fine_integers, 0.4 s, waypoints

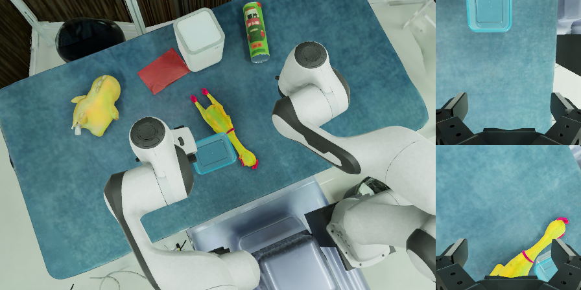R 391 -130 266, 2 1 -100, -85 52 -1, 85. L 321 253 313, -2 1 -100, -100 -1 2, 85. Camera 82 196 1449, 21 -8 -97, -35 -94 0
39057,-13012,26552,-15308,27212,-20,8493,32138,25288,31322,22261,-22064,-437,8495

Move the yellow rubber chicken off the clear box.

44456,-1085,19870,-8270,30263,-29,8493,32138,25288,31322,22261,-22064,-437,8495
